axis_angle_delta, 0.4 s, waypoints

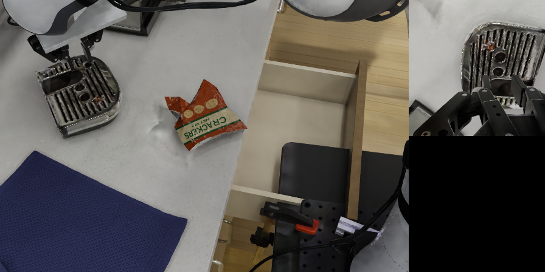R 265 590 332, 15 0 -99, -66 75 -10, 32. Camera -391 252 968, 62 10 -77, 16 -99 0

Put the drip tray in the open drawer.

position: -0.8 8.0 -3.8; rotation: 0.05 0.79 -0.61 8.6; gripper: 3.1
